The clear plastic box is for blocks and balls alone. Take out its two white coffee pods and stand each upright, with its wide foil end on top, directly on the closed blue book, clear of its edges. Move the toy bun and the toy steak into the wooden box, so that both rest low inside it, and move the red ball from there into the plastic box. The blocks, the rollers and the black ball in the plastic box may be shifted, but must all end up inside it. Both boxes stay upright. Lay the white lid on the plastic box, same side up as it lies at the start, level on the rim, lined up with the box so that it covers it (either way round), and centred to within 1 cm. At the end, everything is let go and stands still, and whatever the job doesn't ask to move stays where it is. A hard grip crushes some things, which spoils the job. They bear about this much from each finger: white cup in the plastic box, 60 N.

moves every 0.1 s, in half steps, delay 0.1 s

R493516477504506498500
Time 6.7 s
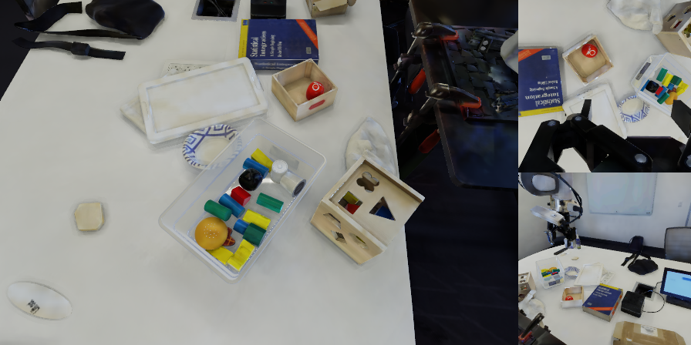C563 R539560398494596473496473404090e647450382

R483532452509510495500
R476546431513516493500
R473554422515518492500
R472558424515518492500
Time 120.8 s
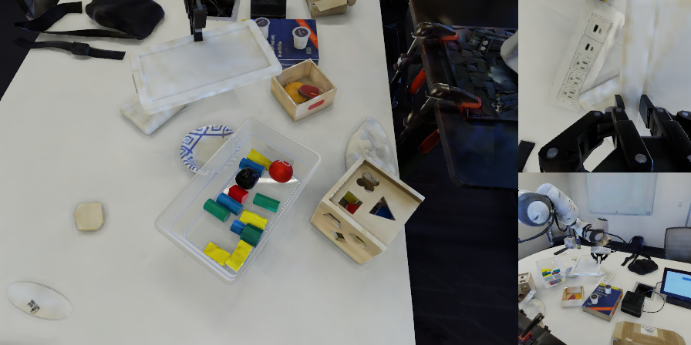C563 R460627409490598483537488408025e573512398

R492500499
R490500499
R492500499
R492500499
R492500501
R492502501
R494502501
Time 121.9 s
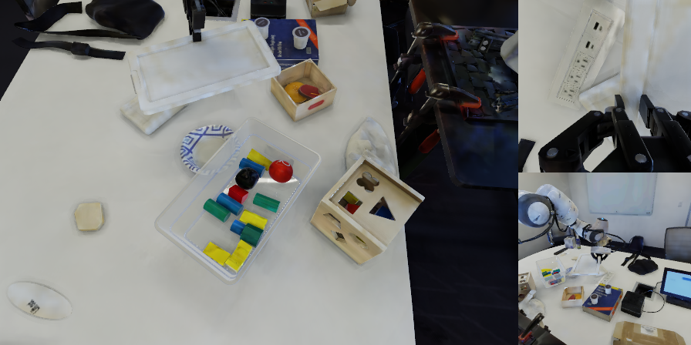C563 R459627409490598483537488408024e572513398

hold
hold
hold
hold
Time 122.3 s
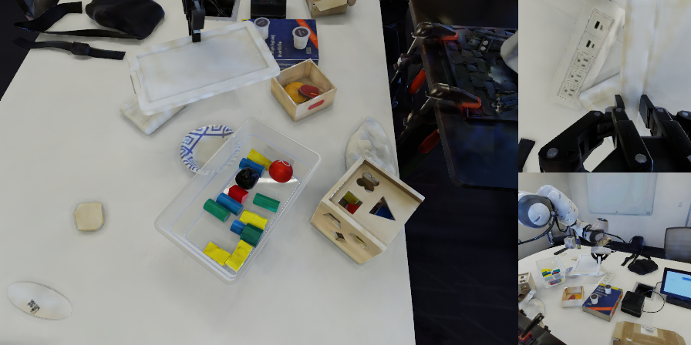C563 R459627409489598483537488408024e572514398

hold
hold
hold
hold
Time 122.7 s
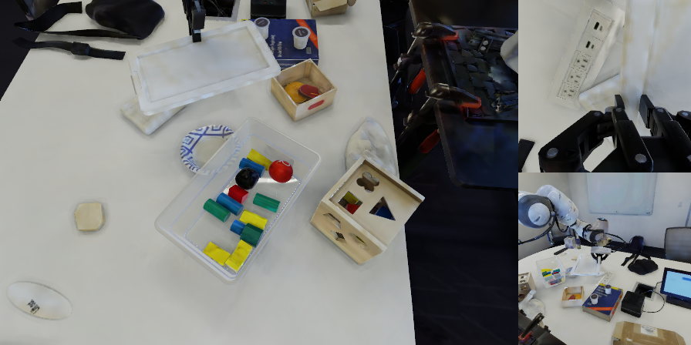C563 R459627409490598483537488408024e572514398

R505498474500496500490
R510498449500490500490
R515498421500484502490
R523498406500478502490
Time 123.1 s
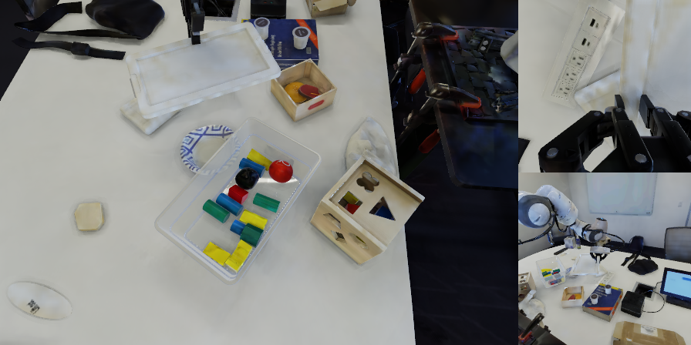C563 R458627403491598482540487409024e572513396

R527494404502476502490
R531490407502474502490
R532486411504474504490
R534486411504474504490
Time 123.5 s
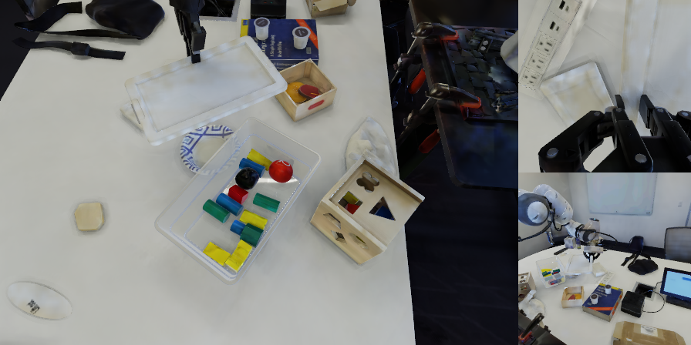C563 R460628388493598481549487414024e572511392

R531486441504480504490
R531488441502480504490
R531488437502480504490
R533490423502476504490
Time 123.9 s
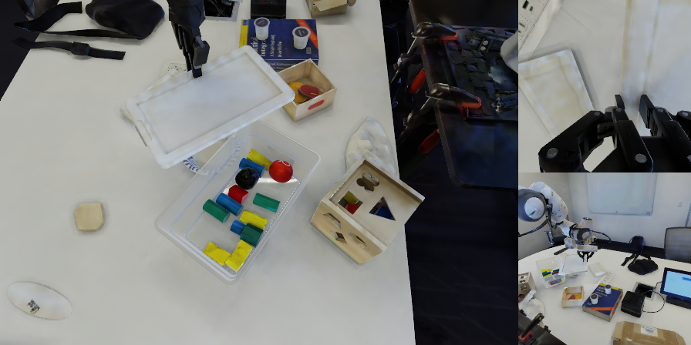C563 R462627376494598481557487419024e572508388

R534490413504476504490
R533490407504476504490
R533490407503476506490
R529490441502482504490
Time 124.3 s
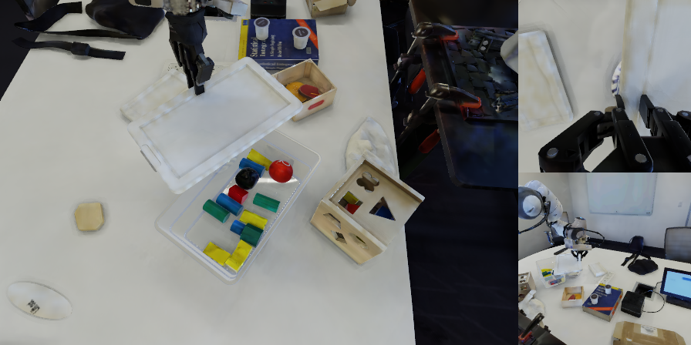C563 R464627362496598480565488425024e572506384

R529492443502484504490
R529492441502482504490
R530492427501480506490
R526492445501484506490
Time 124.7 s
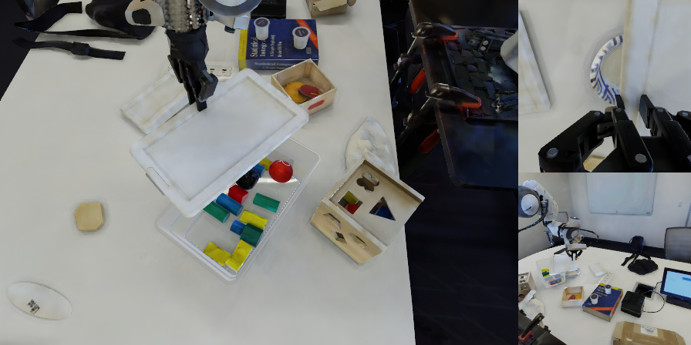C563 R466627351497598480570488429024e572505380

R527492439502484504490
R527492437502484504490
R529492425502482504490
R524492444502486504490
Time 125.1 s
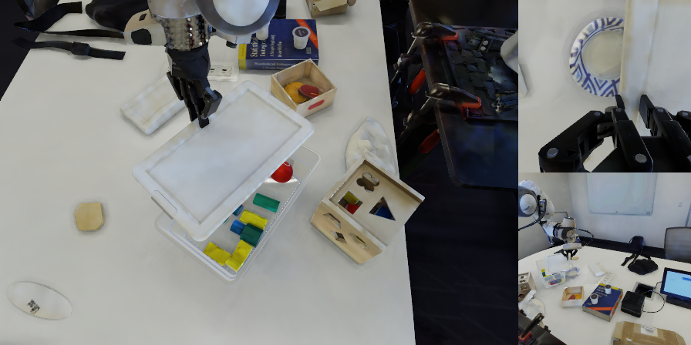C563 R468627341497598480574488434024e572505376

R525494440502486504490
R523496436502486504490
R524496430502486504490
R521510438502488504490
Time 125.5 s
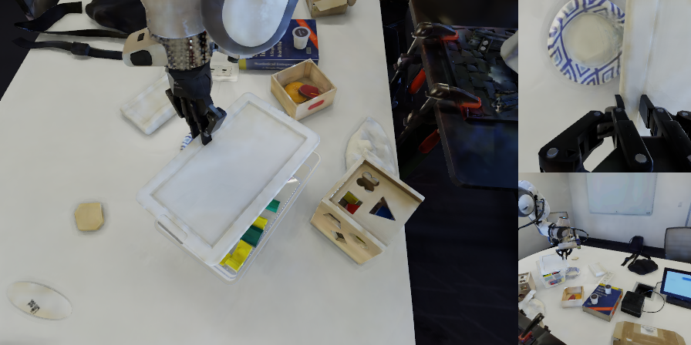C563 R471627329498598480579489440024e572505371

R518524450502490504490
R513534473502494504490
R505540492
R500538502
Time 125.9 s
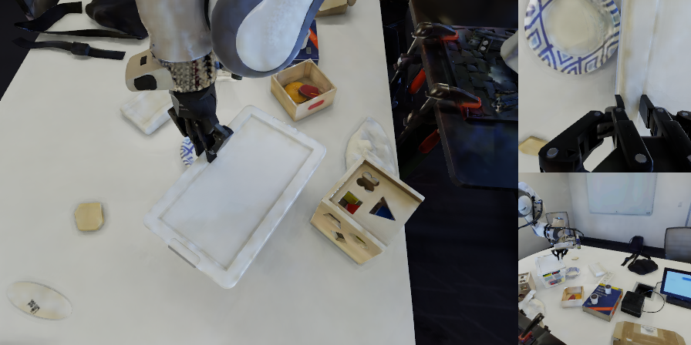C563 R473629322499598480582489443024e571506368

R497532506
R493526505
R491522505
R491516505
